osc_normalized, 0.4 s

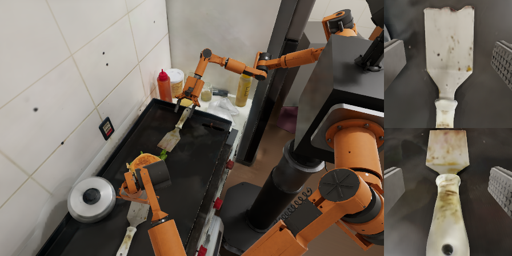R 570 -66 255, 11 78 -61, 99 -14 0, 71. L 547 401 276, 23 -19 -95, -96 -21 -19, 72. Camera 253 632 1072, 23 -60 -77, -94 -35 0

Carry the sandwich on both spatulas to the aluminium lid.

[0.000, 0.000, 0.000, 0.000, 0.000, 0.000, -1.00, -0.015, 0.443, -0.043, 0.571, 0.387, 0.124, -0.99]
